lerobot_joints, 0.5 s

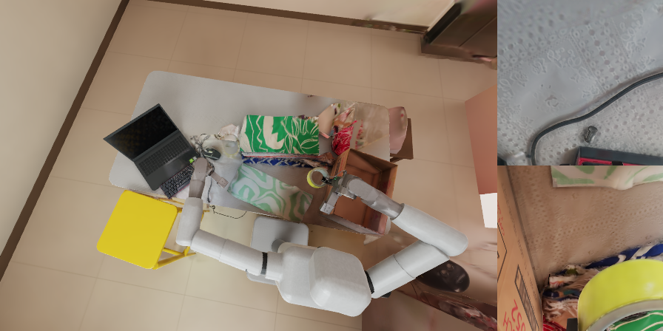R joints 134 27 -118 -102 20 -9 73, 411 -75 255, 27 -1 -96, 28 96 7, 12. L joints -97 80 108 -74 14 -32 -71, 397 582 63, 7 13 -99, -88 47 0, 33. Camera 149 284 1251, 27 5 -96, 16 -99 0
{"right_j1.pos": 133.5, "right_j2.pos": 26.8, "right_j3.pos": -117.9, "right_j4.pos": -102.3, "right_j5.pos": 20.2, "right_j6.pos": -9.1, "right_j7.pos": 72.9, "right_grip.pos": 17, "left_j1.pos": -97.0, "left_j2.pos": 79.9, "left_j3.pos": 108.3, "left_j4.pos": -74.2, "left_j5.pos": 14.0, "left_j6.pos": -32.3, "left_j7.pos": -70.8, "left_grip.pos": 47}

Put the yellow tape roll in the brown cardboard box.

{"right_j1.pos": 136.4, "right_j2.pos": 32.9, "right_j3.pos": -121.9, "right_j4.pos": -101.4, "right_j5.pos": 19.1, "right_j6.pos": -14.6, "right_j7.pos": 72.8, "right_grip.pos": 0, "left_j1.pos": -97.0, "left_j2.pos": 79.9, "left_j3.pos": 108.3, "left_j4.pos": -74.2, "left_j5.pos": 14.0, "left_j6.pos": -32.3, "left_j7.pos": -70.8, "left_grip.pos": 48}
